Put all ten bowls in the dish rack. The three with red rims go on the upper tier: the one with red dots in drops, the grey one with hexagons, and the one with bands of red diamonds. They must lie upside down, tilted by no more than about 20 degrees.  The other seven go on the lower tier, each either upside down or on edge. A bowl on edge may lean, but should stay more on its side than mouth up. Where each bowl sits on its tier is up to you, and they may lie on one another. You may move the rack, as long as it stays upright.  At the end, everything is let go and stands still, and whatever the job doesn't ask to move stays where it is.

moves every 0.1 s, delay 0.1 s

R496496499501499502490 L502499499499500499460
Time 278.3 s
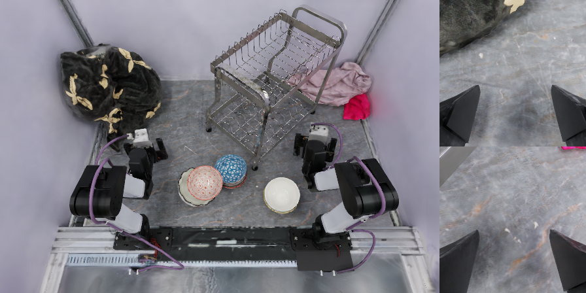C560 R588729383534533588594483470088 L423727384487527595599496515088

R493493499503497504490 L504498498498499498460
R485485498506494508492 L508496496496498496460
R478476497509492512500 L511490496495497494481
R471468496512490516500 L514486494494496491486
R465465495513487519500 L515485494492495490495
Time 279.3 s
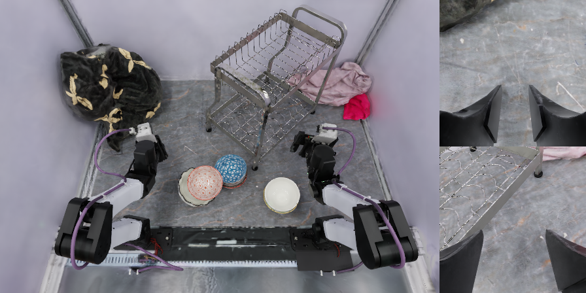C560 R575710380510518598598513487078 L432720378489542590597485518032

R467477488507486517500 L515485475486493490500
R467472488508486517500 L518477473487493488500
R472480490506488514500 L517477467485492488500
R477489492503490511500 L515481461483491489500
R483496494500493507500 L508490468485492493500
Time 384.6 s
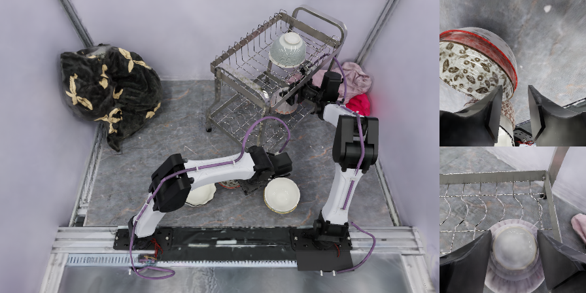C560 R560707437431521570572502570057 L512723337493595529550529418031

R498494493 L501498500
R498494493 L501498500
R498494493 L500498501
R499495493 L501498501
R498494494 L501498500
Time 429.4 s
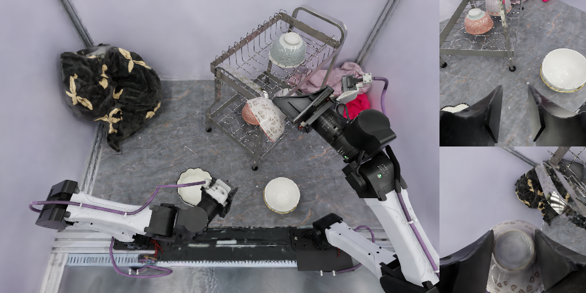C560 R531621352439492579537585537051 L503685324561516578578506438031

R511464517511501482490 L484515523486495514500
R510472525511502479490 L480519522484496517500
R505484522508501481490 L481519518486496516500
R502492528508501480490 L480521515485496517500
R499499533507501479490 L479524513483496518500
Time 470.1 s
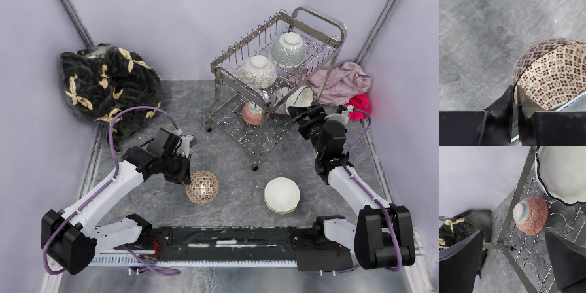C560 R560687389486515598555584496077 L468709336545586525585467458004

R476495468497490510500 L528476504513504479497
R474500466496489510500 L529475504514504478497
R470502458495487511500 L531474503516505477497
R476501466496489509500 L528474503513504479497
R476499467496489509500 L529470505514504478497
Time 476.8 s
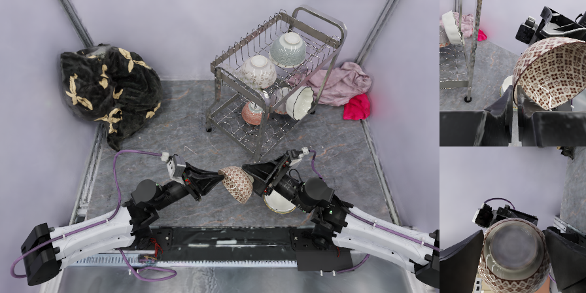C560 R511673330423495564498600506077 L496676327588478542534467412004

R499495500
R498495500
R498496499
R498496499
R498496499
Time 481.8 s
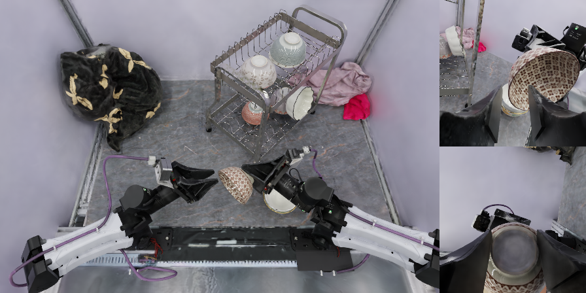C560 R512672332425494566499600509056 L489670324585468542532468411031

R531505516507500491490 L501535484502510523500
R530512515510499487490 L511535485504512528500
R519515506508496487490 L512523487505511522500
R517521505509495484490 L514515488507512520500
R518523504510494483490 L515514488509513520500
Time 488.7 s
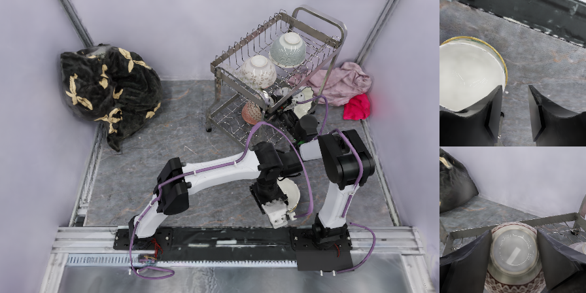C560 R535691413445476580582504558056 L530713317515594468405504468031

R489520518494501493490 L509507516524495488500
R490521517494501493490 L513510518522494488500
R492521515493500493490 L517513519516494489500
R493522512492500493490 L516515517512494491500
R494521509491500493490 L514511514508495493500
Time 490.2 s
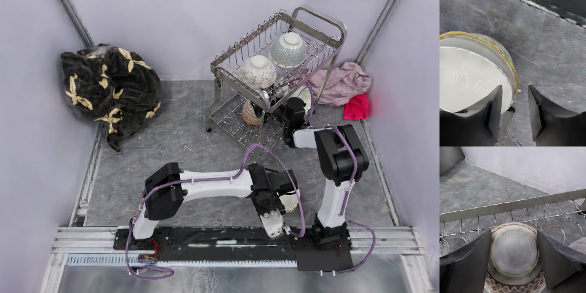C560 R530704423444505583583503556056 L534724321526596494408523469031

R494495501496498495490
R494495500497498495490
R494496500497498495490
R495495498499498496490
R496494498500499497490
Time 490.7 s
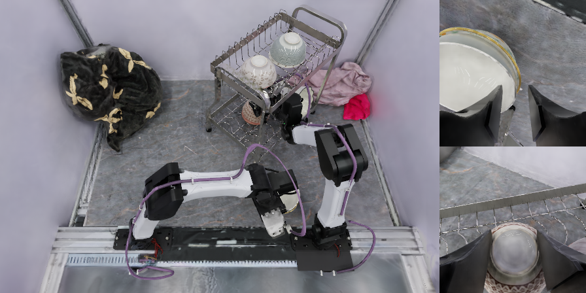C560 R529706424444513582583503556056 L534724322527596495409524467031

R497493497
R498493497
R498493497
R498493497
R498493497
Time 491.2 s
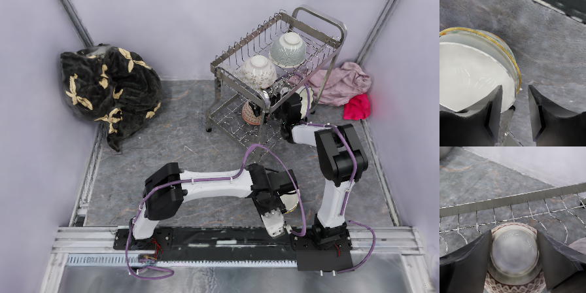C560 R529706424444515582583502556056 L534724322527596495409524467031

R497493498
R498494499
R498496500
R499497501
R499497501
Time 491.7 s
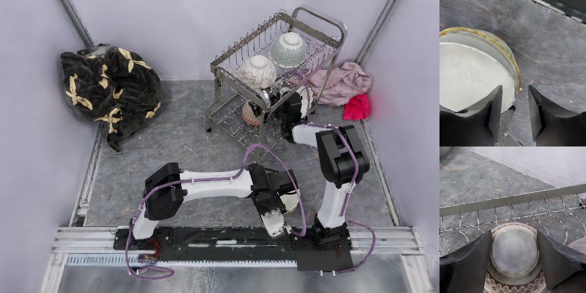C560 R529705424444515582583501556056 L534724322527596495409524467031

R499497501
R499497501
R500497501
R500498501
R499497501
R500498501
R500498501
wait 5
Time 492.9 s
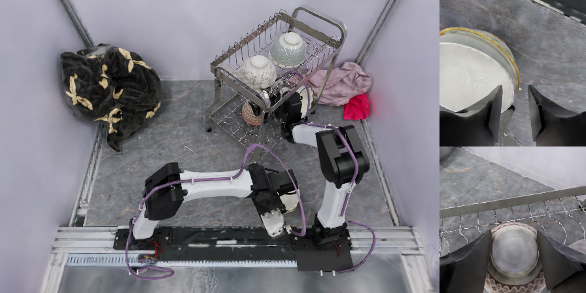C560 R529704424444514582583501556056 L534724322527596495409524467031

hold
hold
R500501500499500500523 L500500499499501500468
R500501500500500500523 L500500499499500500468
R500501500500500500522 L500500499499500500479
R500508497
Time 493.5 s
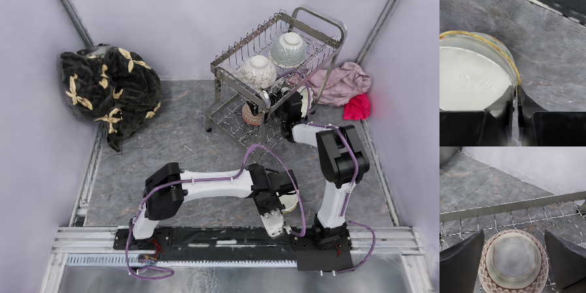C560 R529701425444511582583500556077 L534724322526596495408523468004

R501515496495499499500
R501517495494499498500
R501517495494499498500
R501517496494500499500
R501515496495500499500
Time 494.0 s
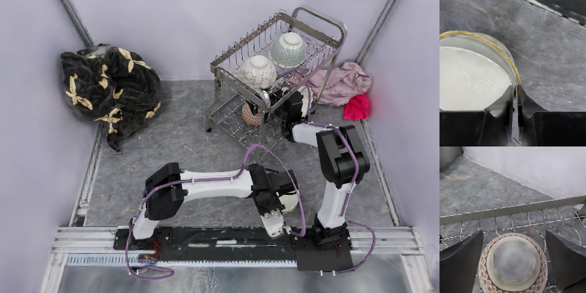C560 R528701425444510582582499557078 L534724321526596494408523468004

R501512497496500499500
R501510497497500499500
R501509498
R501507498
R501505499
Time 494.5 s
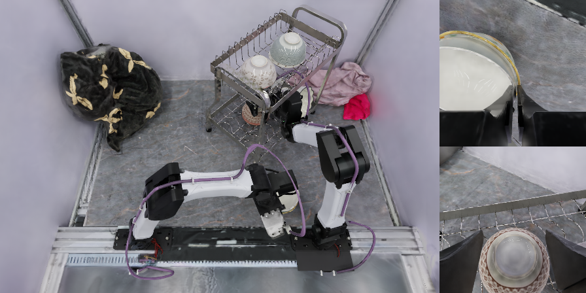C560 R528703424444513582582501557078 L534724321526596494408523468004

R501503500
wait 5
R501499500502500501500 L500491500
R501496500503500502500 L500484500
R502494498505500503500 L498469499
R503491498507501504500 L499456499
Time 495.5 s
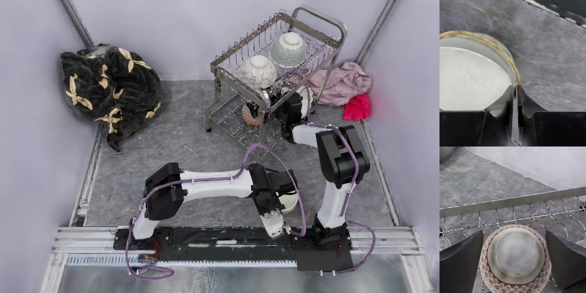C560 R528704423443514581582501557078 L532724321524597494408521467004

R504489497508501505500 L500448491502503495497
R505487497508501506500 L500446482503506491497
R505485499507501506500 L498454480504507491497
R506484498508500506500 L501458473505511484497
R508483496508501506500 L505466470506513479497
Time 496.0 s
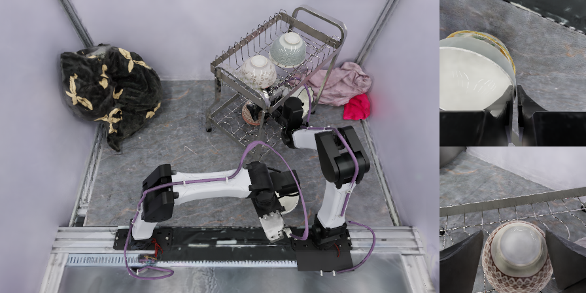C560 R529704421443507582582501558078 L530713315523597492407520470004

R510483493509501506500 L507476470506515474497
R511481490509501506500 L516478470507517470497
R512476485510500507500 L526478475508518465497
R513472481511500507500 L532476478509518462497
R511470470511499510500 L534475482511516460497
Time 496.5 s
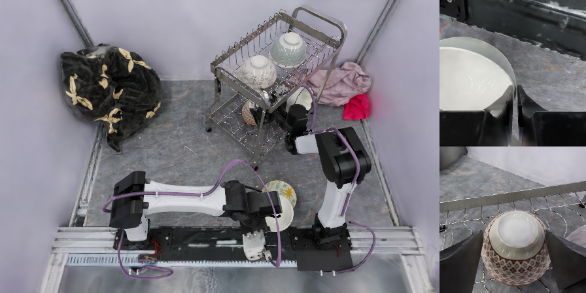C560 R533706416443503582582502557078 L523716303536593490407535486004

R508469463510498512500 L536472485513515459497
R505472470508498510500 L537465492511511464497
R506470470504497512500 L536459497512508464497
R508469469501497514500 L534455500513505463497
R509473466498497515500 L529456500513504464497
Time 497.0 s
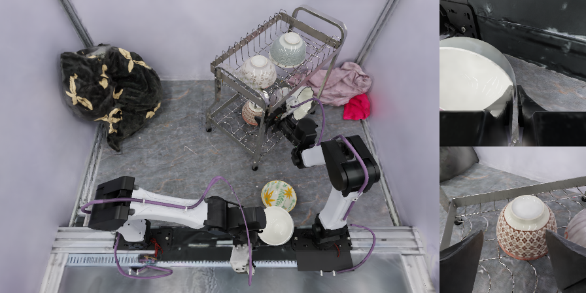C560 R536703404441496581581508559078 L524720297552585490415552499004

R512472465494496517500 L523455500514502463497
R512471464491495518500 L523450503514501460497
R509477472492495515500 L524448506512499463497
R509479470488495516500 L523442509512497461497
R508485468484493517500 L523435511513495458497
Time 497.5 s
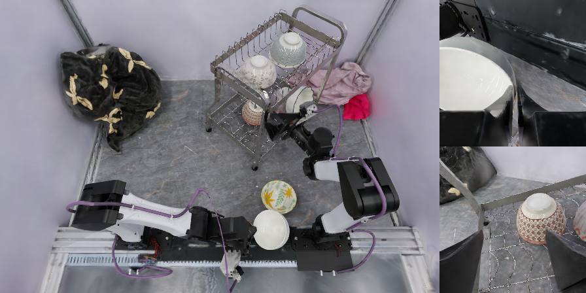C560 R541693391440489579576525560078 L522722296567574495426567508004

R506494473484494514500 L521438510511495462497
R506490470483494515500 L515435512511493461497
R505490469481494516500 L512430513511491459497
R503490461477492518500 L505426516512488456497
R501487457477492520500 L500423517512486455497
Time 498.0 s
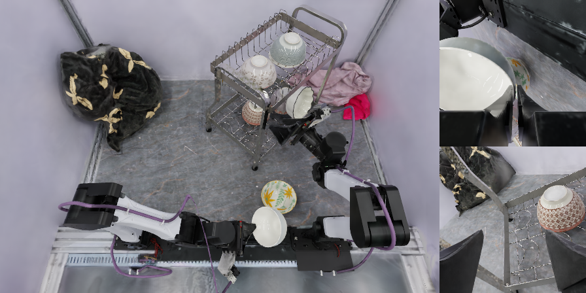C560 R544686380437490577566545560078 L520719297581558504442580513004

R499495470481494516500 L505425516509488460497
R497506483484495511500 L509429514507490466497
R493507482481495511500 L504426516506488465497
R491502474479494514500 L496426519506485463497
R492498476483496512500 L494432516506487466497
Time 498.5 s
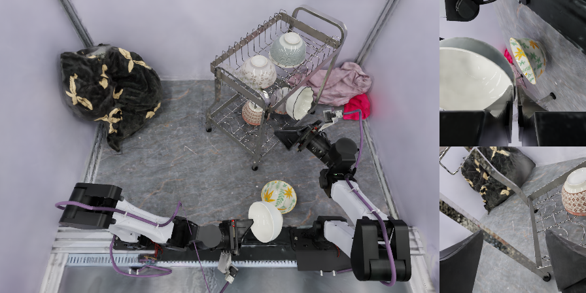C560 R544681369433492574552566555078 L518712300591538516459590517004

R488493471484494513500 L490430521505484465497
R484496471480493515500 L488426524505482463497
R486502477481494512500 L490431521504485466497
R489502483486496509500 L491438518503487470497
R489501482484496510500 L490439520502486471497
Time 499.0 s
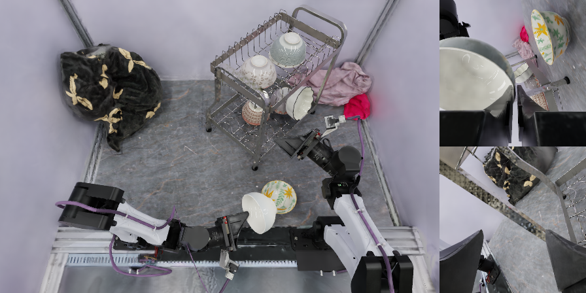C560 R540675358429490570539576551078 L516704305594521527473595518004

R485498474481494513500 L485440525502483470497
R486499476482494512500 L485446523502484473497
R487493472483494513500 L484448524502484473497
R488494473480495514500 L484449524501484474497
R489499479480496512500 L486452521501487476497
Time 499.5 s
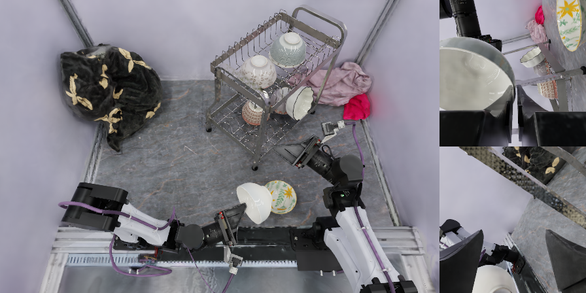C560 R535671347424488564525586545078 L514697309592507538485597518004

R491497479481496512500 L486455520501488478497
R494497483482497511500 L487458518501489479497
R494497484482497510500 L487461516501490481497
R495497488486499508500 L488464513501491482497
R497497491488499507500 L489465512501493483497
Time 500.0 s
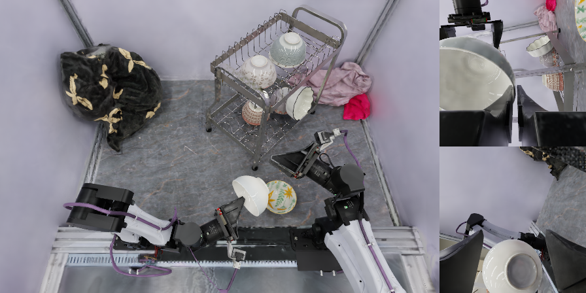C560 R531668336419489558509595531078 L513693313589499545492598518004

R498496493489500506500 L490467510500494484497
R499495493491500506500 L490469509500494485497
R498494493492500505500 L491469508500495486497
R499493495493501505500 L491469508501495486497
R499494496493501504500 L492470507500496486497
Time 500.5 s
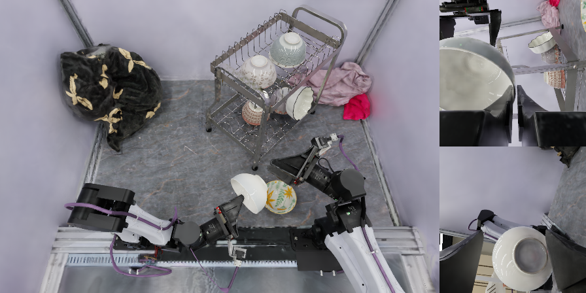C560 R530668332418489556503597523078 L512692314588497547494598518004

R500492496494501504500 L493472505500497487497
R500491495495501504500 L494476503499498488497
R500491497496501504500 L496480501499499490497
R501491499498502503500 L497484500499500492497
R501491501499502502500 L499489499499501494497
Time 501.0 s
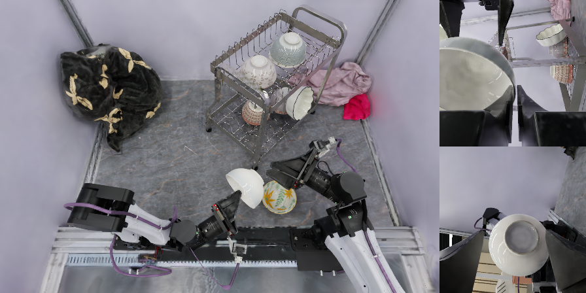C560 R530668330417490555499599517078 L510686316585489551502598519004

R501492502 L501494499499501497497
R501492502 L502498498
R501492502 L503501498
R501492501 L503501498
R501492501 L503502498
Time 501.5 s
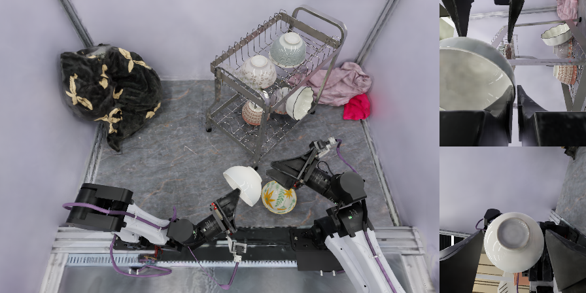C560 R530668330418490556499599516078 L509684316585486551505598518004

R501493500 L503502498
R500497500 L502503498
L502503499
L502503499
L502503499
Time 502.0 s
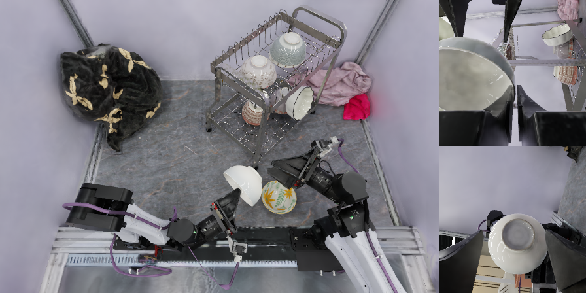C560 R530665330419488557498598517078 L510684316585486551505598518004

L501502499
hold
hold
hold
hold
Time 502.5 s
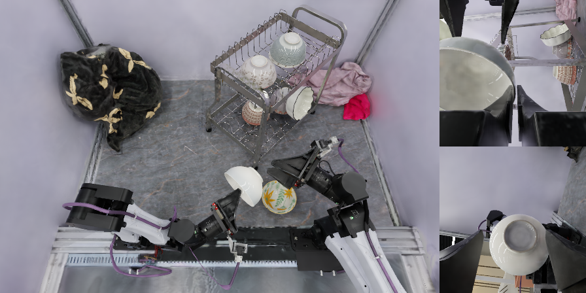C560 R530665330419489557498598517078 L510685316585487551504598519004

R498502501
R495503502499501500500
R490505503500502500500
R487506505500504500500
R485507506501506499500
R486508508503508499500
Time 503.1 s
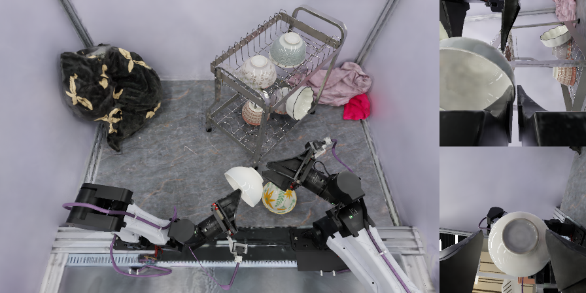C560 R526666328417490555497599514078 L510685316585487550504598518004

R492506510504508499500
R494505510505509500500
R496506510504508500500
R494506505504506499500
R495507504503505499500
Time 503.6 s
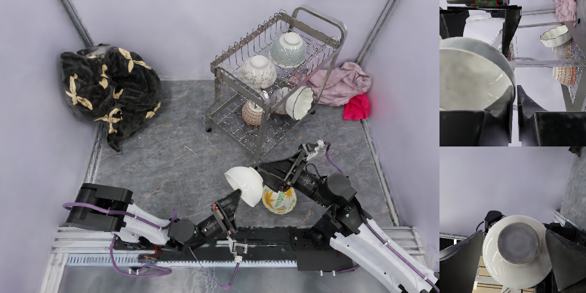C560 R521667328419490557498599514078 L510684316585487550504598518004

R495506504503505499500
R496505503503504499500
R496506503503504499500
R496506502503503499500
R497505502504503500500
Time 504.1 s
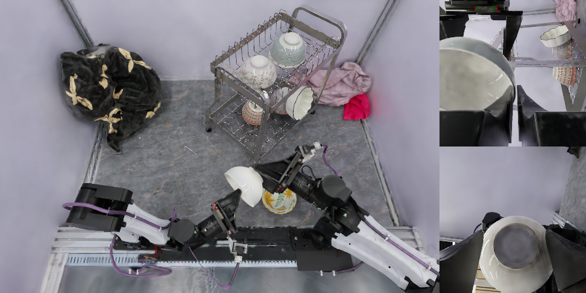C560 R518668328420491559499599514078 L510684316585487550504598518004

R499505503504502500500
R500505504503502500500
R501506503503502499500
R501506503503502499500
R501506503503502499500
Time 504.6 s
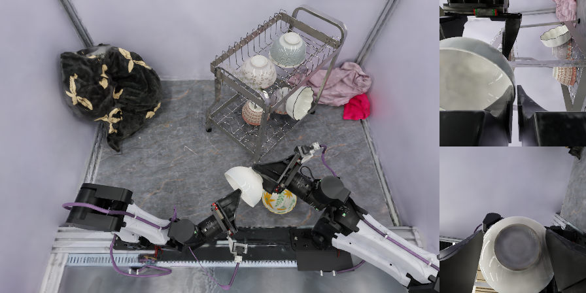C560 R517667328420490560498599515078 L510684316585487550504598518004

R501505502
R501502501
hold
hold
hold
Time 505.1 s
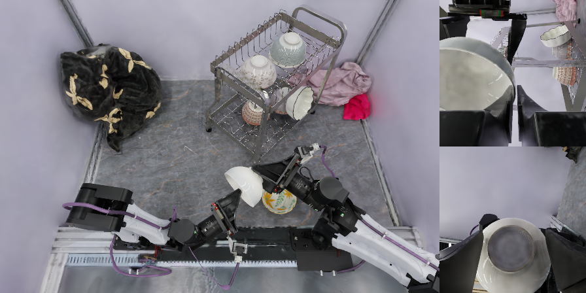C560 R517669328421489560499598517078 L510684316585487550504598518004

hold
hold
R500500500499500500460
R500501500499500500460
R500501500499500500460
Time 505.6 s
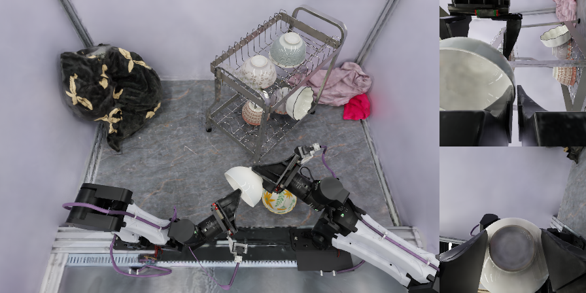C560 R518668329422488561498598518055 L510685316585487550504598518004

R499503498499499499460
R499503498499499499460
R499503498499499499460
R499503499
R499503499
R499503499
R499503499
R499503499
R499503499
R499503499
R499503499
R499503499
R499503499
R499503499
R499503499
R499503499
R499502499 L500500500500500500529
R499503499 L500500500500500500529
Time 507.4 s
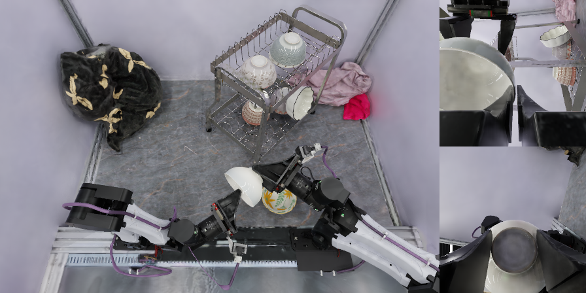C560 R518668329422488561499598518055 L510685315585487550504598518006

R499502499 L500500500500500500525
R500492499 L501503500
R500491499502500502490 L501503500
R500492499502500502490 L501503500
R500492499502500502490 L501502500
R500492499502500502490 L501503500
R500492500502500502490 L501503500
R500492500502500502490 L494504496
R501492500502500502490 L488505492
R504491502 L476509485501500503500
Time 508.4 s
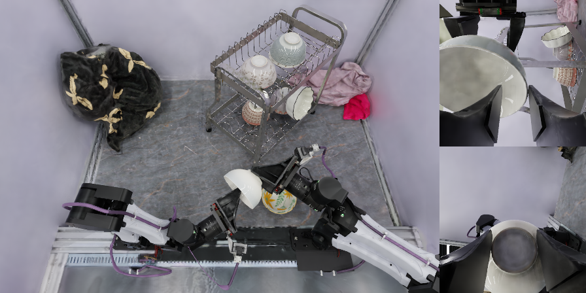C560 R517671328421492560501599516055 L510684315585486550506598518032

R509491506501501502490 L466513481500500504500
R510491509501503502490 L471513487500499504500
R517490514503505502490 L487520495499500509500
R521486514505504502490 L504531502499501516500
R527486518511503499490 L518541504498505524500
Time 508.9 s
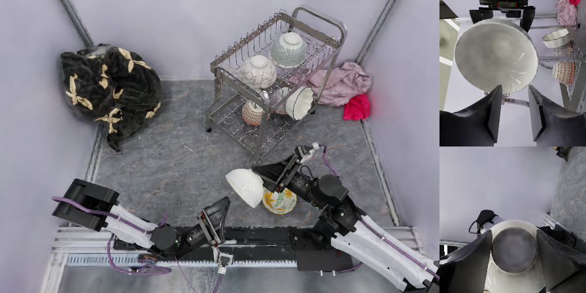C560 R519672330420494560504599515055 L501684309587485547508598517032

R532488523515504496490 L528546504496508529500
R531492522519502491490 L535544503494511531500
R528493518523500488490 L538545501492513532500
R527495516525499486490 L535548500490515534500
R528495514526498485490 L530550500489515535500
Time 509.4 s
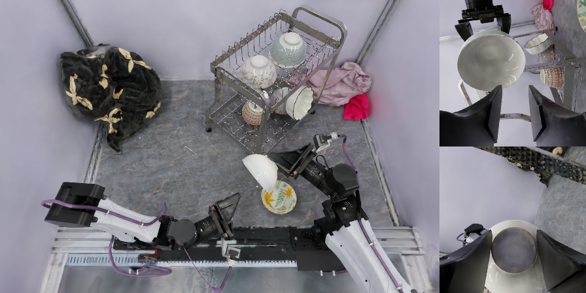C560 R533674343427494568516595526055 L510690313590506543488598512032

R530496513527499484490 L525549499488515536500
R531499513526499482490 L521548499487515536500
R532502514526501481490 L517549499486514536500
R532503515525501481490 L513549499485514536500
R531503520525502480490 L509548498485514536500
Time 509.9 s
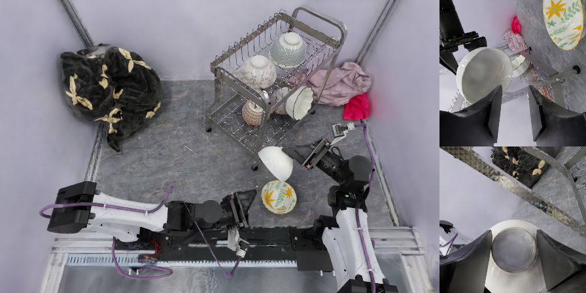C560 R547675351427492568537579549055 L522696318588539527458591505032

R530504524525503480490 L505546497484514536500
R525504530526504480490 L502545497484514535500
R521500536527505481490 L499544497484514535500
R514497542529506481490 L495544496484514535500
R510493547531507481490 L492542495484515535500
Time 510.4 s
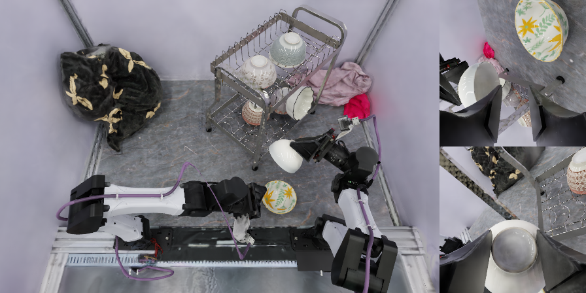C560 R554683361426494567549563561055 L528700321577563512437577499032

R507484536528507485490 L488537492486512528500
R501483538529508486490 L485536491486511527500
R497485540529509487490 L483536491485511527500
R496486537524508490490 L485531492487510524500
R493489537523509492490 L485529493487509523500
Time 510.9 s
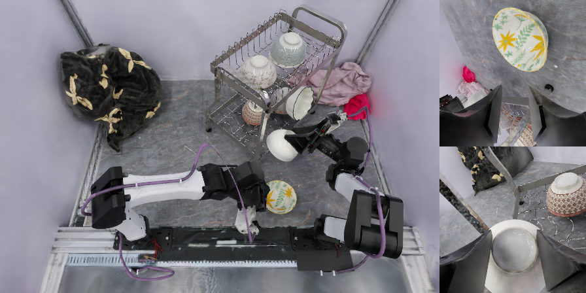C560 R551688374423491563556537574055 L531706324560580495420560499032

R492486533523510493490 L481528490488508521500
R491484531522509494490 L482526489488507520500
R491484527520509495490 L482524490489506518500
R495482524518510496490 L482523490490505516500
R496481521516509497490 L482521489491504514500
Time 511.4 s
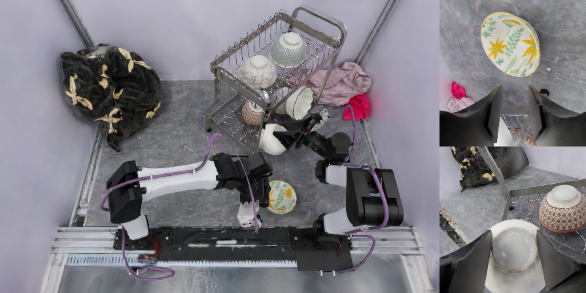C560 R544692380422488562559522578055 L530708325550586487413550501032

R497481520514509498490 L483520489491504513500
R500481519513508499490 L484519490492503512500
R501482517512508499490 L485518491492502511500
R501482516511508499490 L485517491493502511500
R500482515511507500490 L485517491493502511500
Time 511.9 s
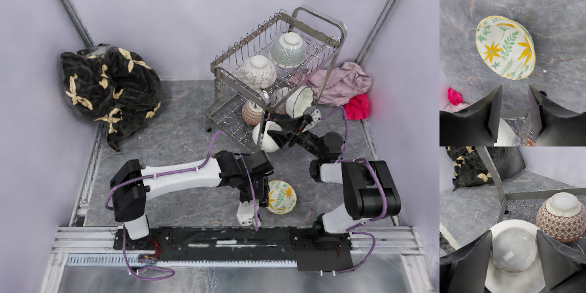C560 R540693382422487562560515579055 L530709324547587485412547502032

R500482515511507500490 L487515492494501510500
R502482514510507500490 L488512493495501507500
R505480513509507501490 L490506495497500505500
R507478512509507501490 L494502497498500503500
R507478512508507502490 L496501499
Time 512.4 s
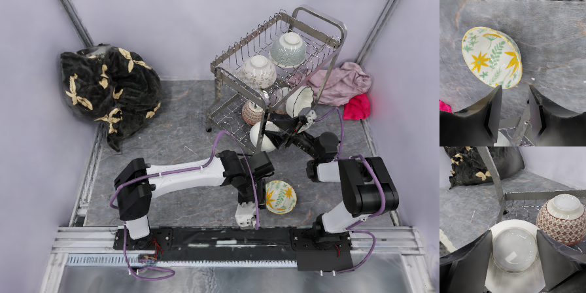C560 R538694383422487562561512579055 L527713322539590479408540500032

R507478512508506502490
R507478511508506502490
R506480510507505502490 L502499501
R505485506505504501490 L502499501
R504492503503503501490 L502499501
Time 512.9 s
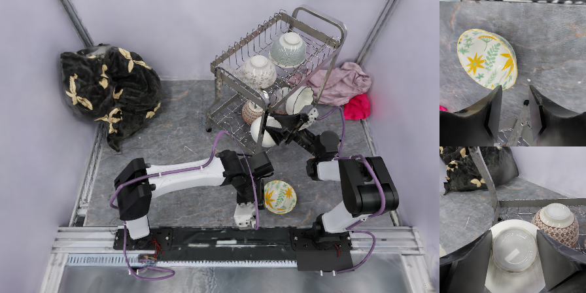C560 R539690386425482564564508576055 L525713322538590478408539500032

R502496501 L502499501
R502496499 L502499501
R501498499 L502499501
R500499498
hold
